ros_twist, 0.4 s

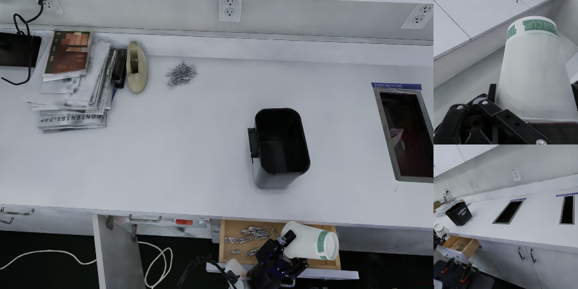R 328 190 95, 60 -65 47, -23 -70 -67, 82. Camera 227 397 792, 45 0 -89, 1 -100 0

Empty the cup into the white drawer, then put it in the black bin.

twist: {linear: {x: 0.047, y: -0.019, z: 0.103}, angular: {x: 0.61, y: -0.27, z: -0.27}}
gripper: {position: 0.082}
